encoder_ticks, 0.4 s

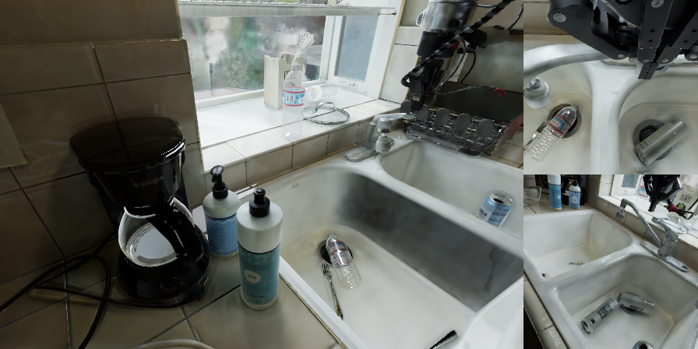R joints 0 2 -8 -103 -2 108 -9, 580 -81 204, 2 -1 -100, 3 -100 2, 0. Camera 274 605 399, 70 -48 -54, -56 -83 1
2052,2073,1959,872,2031,3276,1946,0

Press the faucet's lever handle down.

2040,2110,1951,927,2047,3247,1913,0
